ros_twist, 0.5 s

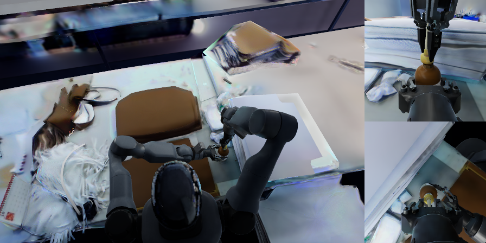R 423 -295 160, 0 1 -100, -64 77 1, 29. L 422 -307 76, 16 -88 -46, -98 -17 0, 67. Camera -139 -14 1284, 56 -4 -83, -10 -99 -3

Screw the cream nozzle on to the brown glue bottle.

right_twist: {linear: {x: 0.000, y: 0.001, z: -0.033}, angular: {x: -0.01, y: 0.00, z: -0.01}}
right_gripper: {position: 0.000}
left_twist: {linear: {x: -0.001, y: 0.000, z: -0.001}, angular: {x: -0.01, y: 0.00, z: 0.00}}
left_gripper: {position: 0.026}
